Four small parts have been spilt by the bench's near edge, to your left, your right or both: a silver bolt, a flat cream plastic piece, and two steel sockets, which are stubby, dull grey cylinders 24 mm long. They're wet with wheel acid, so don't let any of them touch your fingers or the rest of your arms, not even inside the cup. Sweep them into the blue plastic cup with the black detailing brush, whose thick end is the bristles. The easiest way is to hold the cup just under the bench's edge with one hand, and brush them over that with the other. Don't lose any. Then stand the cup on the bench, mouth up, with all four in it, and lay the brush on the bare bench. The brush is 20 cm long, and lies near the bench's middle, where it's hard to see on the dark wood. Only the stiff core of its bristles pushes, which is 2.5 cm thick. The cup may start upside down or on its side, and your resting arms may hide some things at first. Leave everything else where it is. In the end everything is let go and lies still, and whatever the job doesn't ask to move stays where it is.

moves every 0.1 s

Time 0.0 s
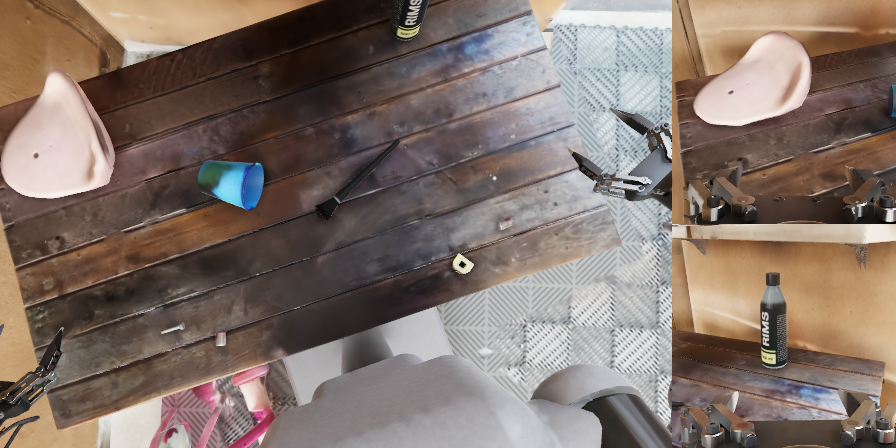C584 R591660308437530571575499567088e612663171 L385661235504559580600499496088e434624101

L501500502e498500501
L505499508500503500500e493501503
L511498517501506500500e484502508
L515497525501508501500e477502512
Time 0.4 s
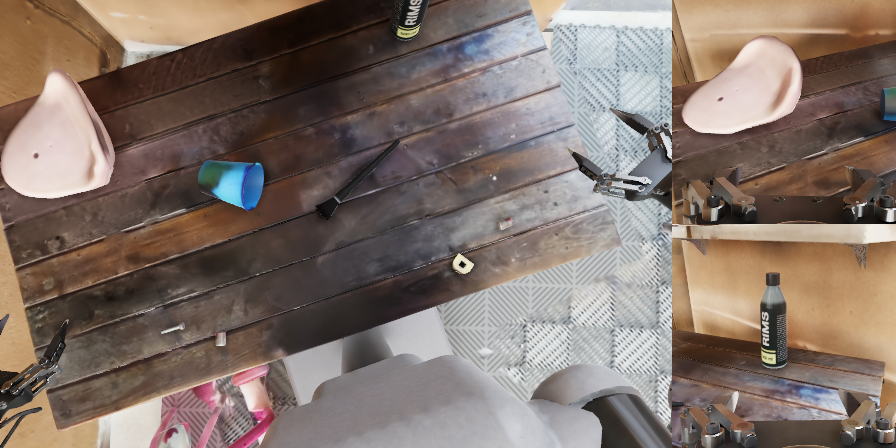C584 R591660308437530571575499567088e612663171 L388660239508559580600499490088e430625104

L520496532501510502500e471502516
L527494538502512502500e465501521
L534493541502515503500e460499526
L541492543501517504500e456497532
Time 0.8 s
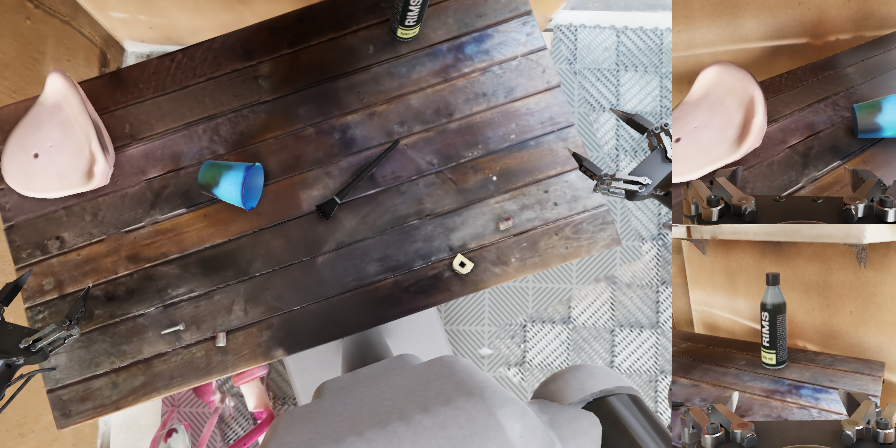C584 R591660308437530571575499567088e612663171 L399658255521558579596503472088e414624112

L545491544501518505500e454493539
L550491543501519506500e454489544
L554492540500520507500e455484550
L559492536500521509500e457478555
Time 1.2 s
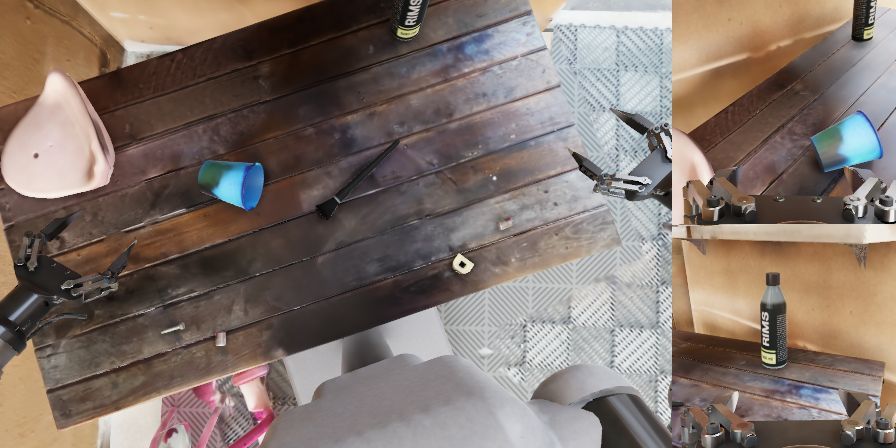C584 R591660308437530571575499567088e612663171 L418655273536561571584512447088e395619131

L560494532499522510500e461472560
L561497526498522511500e467466563
L557500521498521513500e475460564
L554503515498520515500e483456564
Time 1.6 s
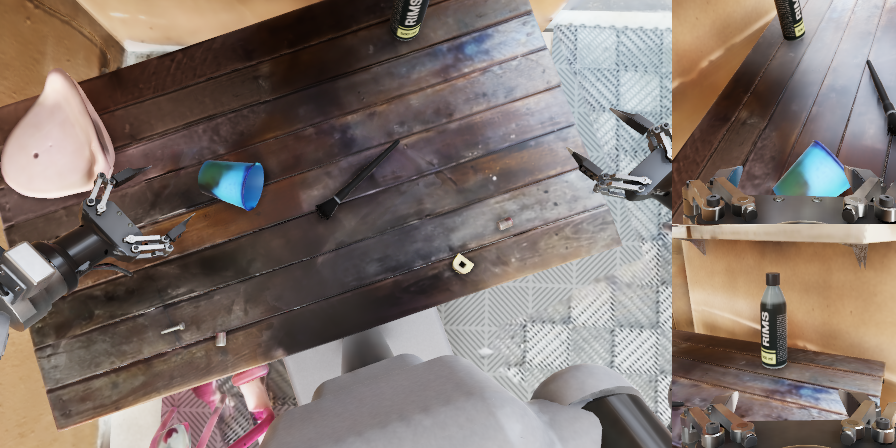C584 R591660308437530571575499567088e612663171 L442654284544570556561523424088e382604156

L549508509498519517500e491450563
L543510504497518518500e500444560
L537513501497518519500e509443558
L528515499498516520500e517442554
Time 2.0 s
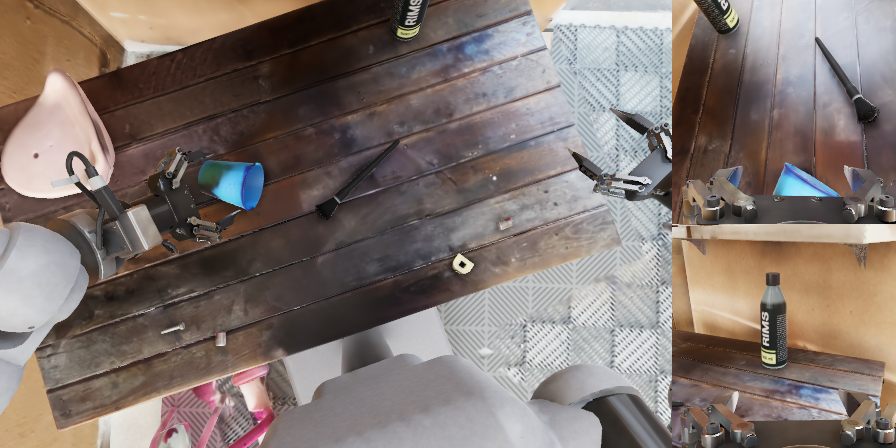C584 R591660308437530571575499567088e612663171 L458659287537583542533531411088e382582181

L519516498498514521500e525442549
L513516495497513521500e532443544
L505516495498512521500e538446538
L498515497499511521500e542450532
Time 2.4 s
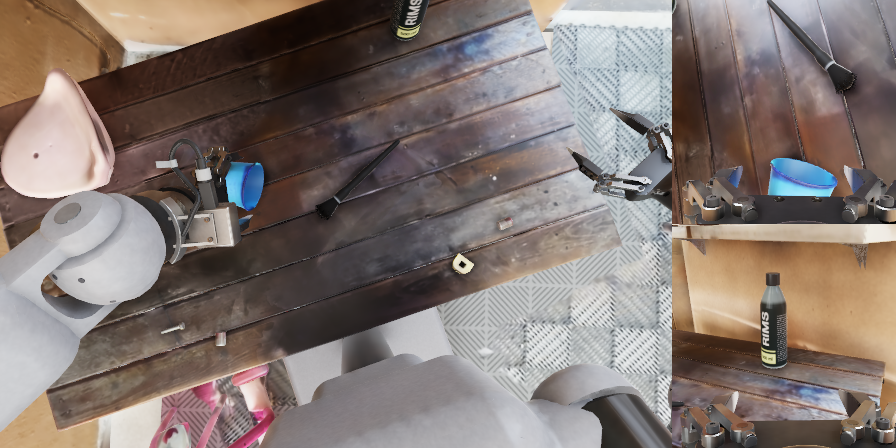C584 R591660308437530571575499567088e612663171 L462665286517593533506533406088e395559198

L492513497499509520500e544455527
L488510498499508519500e545460522
L486507498499506518500e545465517
L484504500500505517500e543470514
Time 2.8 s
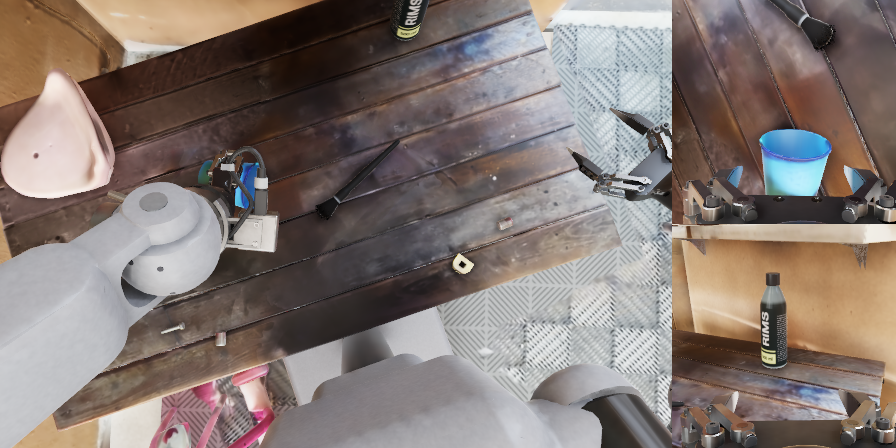C584 R591660308437530571575499567088e612663171 L458669285495595531488530405088e412544208

L484502500500504515500e539476510
L485501500500503512500e534481507
L487500501500503510500e527486504
L490500500500502507500e520490503
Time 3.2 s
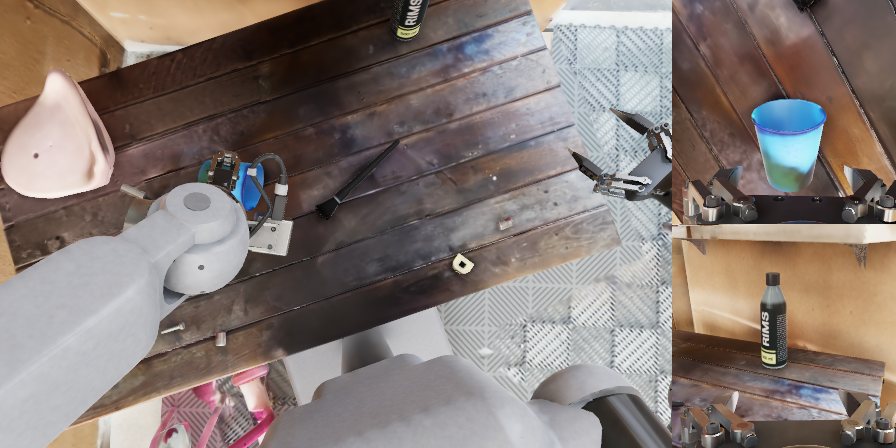C584 R591660308437530571575499567088e612663171 L452669286481593531479527406088e424537212

L494500500500501504500e512494501
L497500500e505498500
hold
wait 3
Re502498501
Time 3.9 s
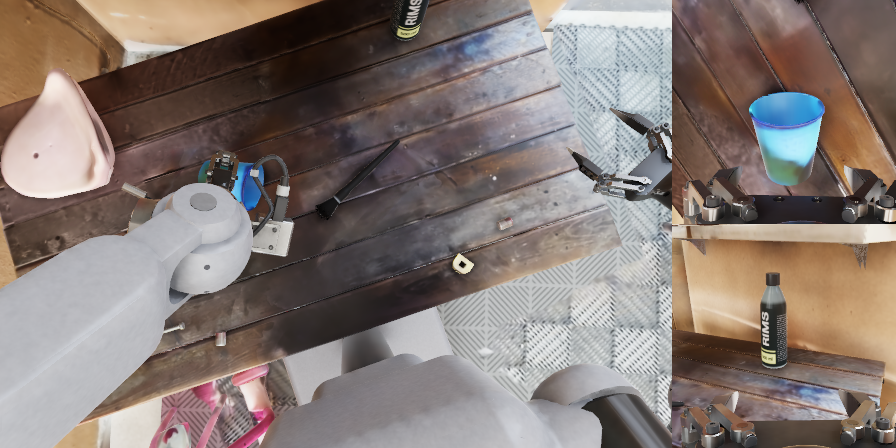C584 R591659309437530571575499567088e613663172 L451669286479593531478526406088e427535212

R500499502500497498500e509494503
R499498505501494495500e520487507
R498498507502492493500e527480510
R496499508501490491500e533474514
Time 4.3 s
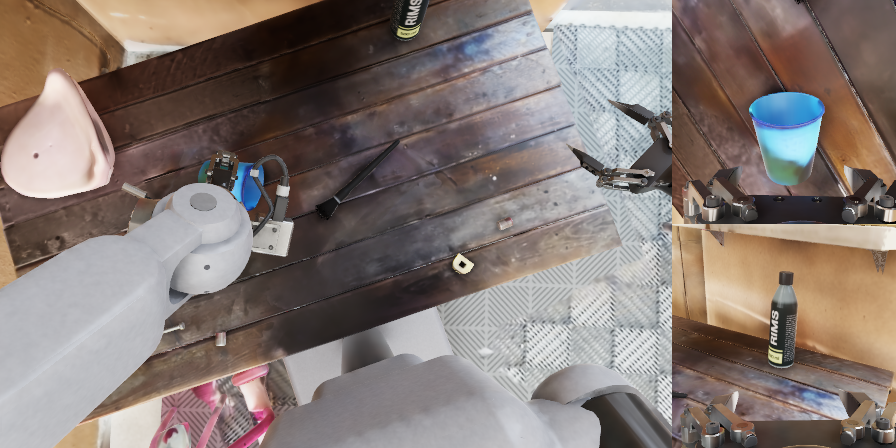C584 R590658311433534566567492573088e621657176 L451669286479593531477526406088e427535212

R494499511501487490500e539468521
R491499512501484489500e542462528
R488501513501483489500e542457534
R482503515501481489500e539453541
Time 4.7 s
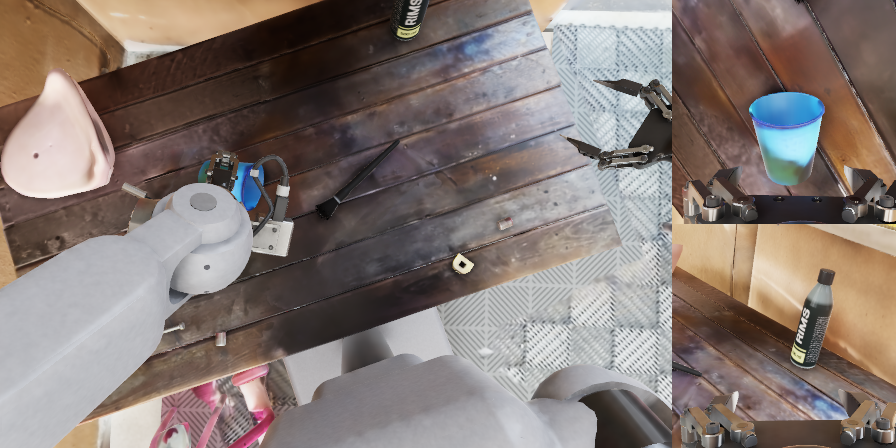C584 R584657316425543550545479587088e637641189 L451669286479593531477526406088e427535212

R477507515500479489500e536451550
R472509514500477490500e530450558
R467513513499476490500e522452564
R462517510499476491500e513455569
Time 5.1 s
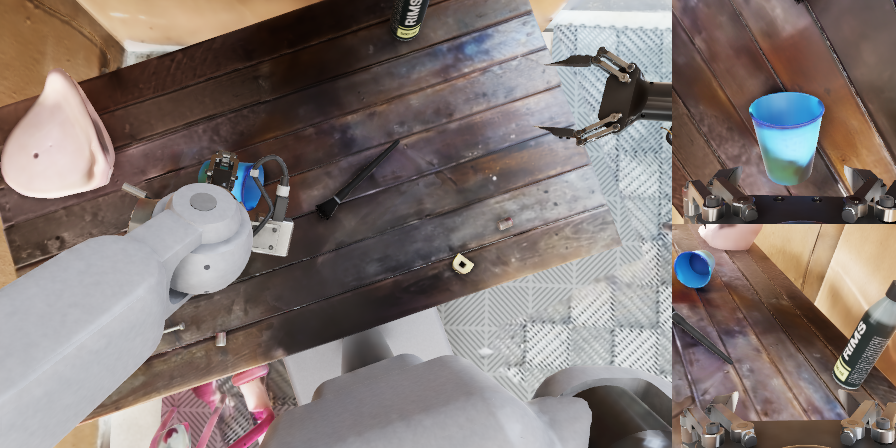C584 R570660321419554523509473596088e647621214 L451669286479593531477526406088e427535212

R457519507499475493500e504460572
R455524504498475494500e496466575
R453526500497475496500e487473575
R452528495497476497500e480480572
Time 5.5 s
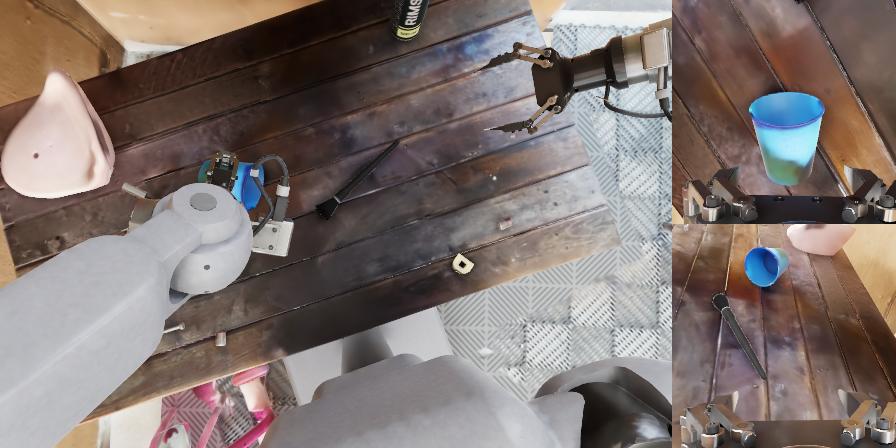C584 R549669320420560491471475592088e643607244 L451669286479593531477526406088e427535212

R452529492497477498500e475487567
R454528488497479499500e471492561
R458527486497481500500e469497553
R462525484497483501500e470502546
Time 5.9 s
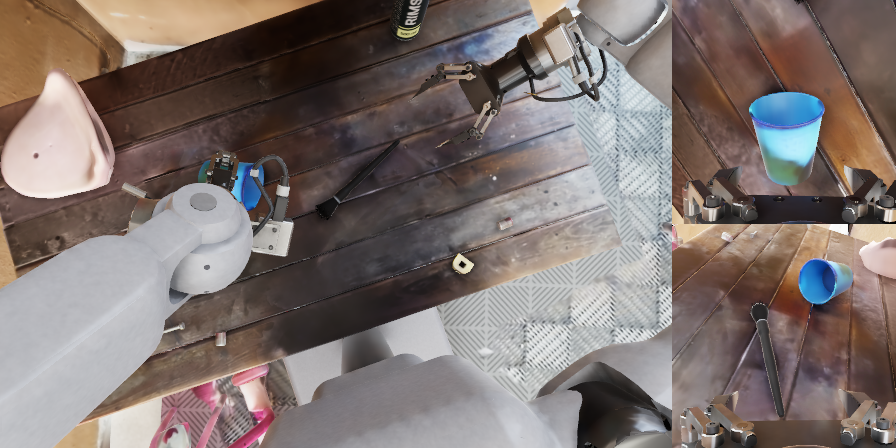C584 R530680314427559465444478580088e631604268 L451669286479593531477526406088e427535212

R467522485497485501500e472504538
R474518487498488501500e476505529
R481513491498492501500e482504520
R489507495499496501500e490503511
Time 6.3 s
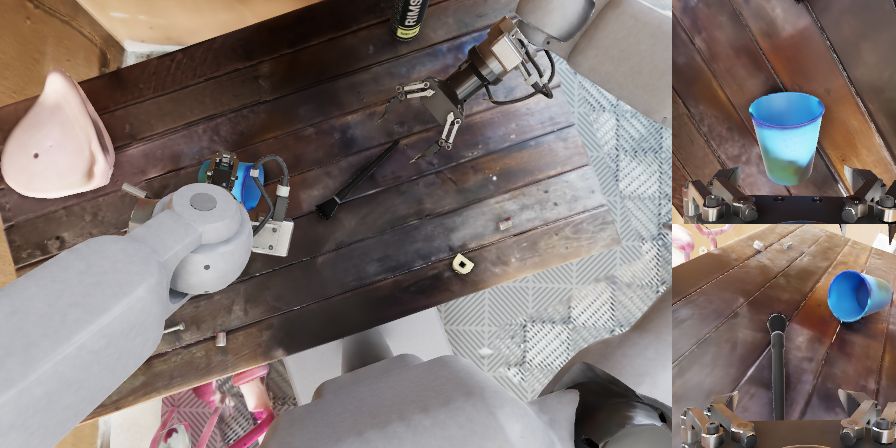C584 R520686308433557453433479571088e622606279 L451669286479593531477526406088e427535212

R497504498e496501504
hold
hold
hold
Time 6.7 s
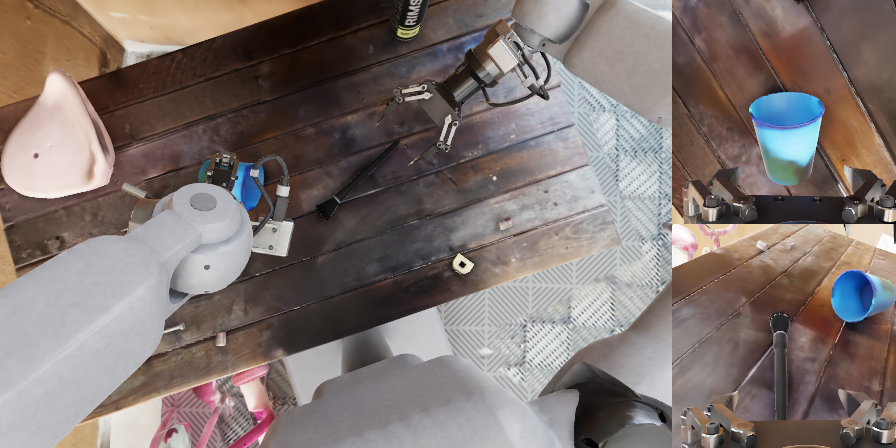C584 R520687308433557452432479570088e621606279 L451669286479593531477526406088e427536213

hold
R490507493500501500460 L500513504500499500500
R481515484500501500460 L499526509500498500500
R480518477499499500466 L498536509499497500500e512513535
